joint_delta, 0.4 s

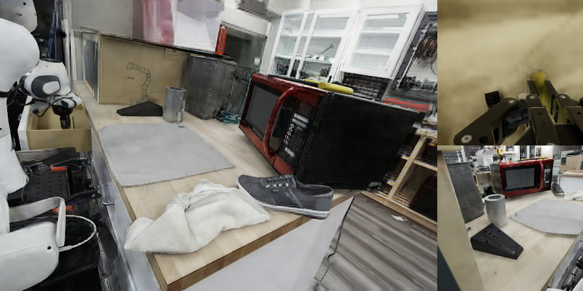R joints 82 37 -7 -132 34 180 50, 197 506 -138, 11 18 -98, 12 97 19, 13. Camera 134 -662 310, 61 70 -37, 78 -60 18

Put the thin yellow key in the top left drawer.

R500499500499500500500513
